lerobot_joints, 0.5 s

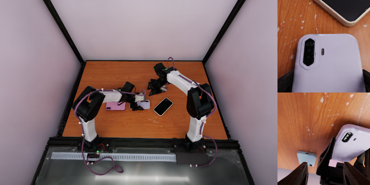R joints 26 112 89 -53 -27 105, 346 -57 100, -2 50 -87, -97 -21 -10, 42. L joints -33 111 57 -8 37 45, 285 -5 22, -1 -72 -70, -100 -3 4, 75. Camera -118 0 851, 52 2 -85, 2 -100 -2
{"right_j1.pos": 25.7, "right_j2.pos": 112.0, "right_j3.pos": 88.8, "right_j4.pos": -53.5, "right_j5.pos": -26.8, "right_j6.pos": 104.6, "right_grip.pos": 47, "left_j1.pos": -32.9, "left_j2.pos": 110.7, "left_j3.pos": 57.2, "left_j4.pos": -8.0, "left_j5.pos": 37.3, "left_j6.pos": 44.8, "left_grip.pos": 84}

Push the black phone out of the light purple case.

{"right_j1.pos": 26.9, "right_j2.pos": 115.1, "right_j3.pos": 85.3, "right_j4.pos": -52.4, "right_j5.pos": -28.7, "right_j6.pos": 106.4, "right_grip.pos": 47, "left_j1.pos": -33.9, "left_j2.pos": 110.1, "left_j3.pos": 54.9, "left_j4.pos": -4.5, "left_j5.pos": 37.3, "left_j6.pos": 44.8, "left_grip.pos": 38}
